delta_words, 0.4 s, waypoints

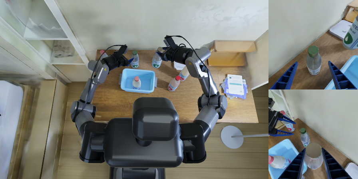R 158 911 544, -56 63 55, 70 0 71, 38. L -39 1027 578, 62 49 61, 70 0 -72, 69. Camera 1261, 0 95 30, 100 0 0

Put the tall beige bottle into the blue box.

R left 63 up 3 near 90 ccw 9 close 38 L left 1 down 3 near 1 tipaway 0 open 1
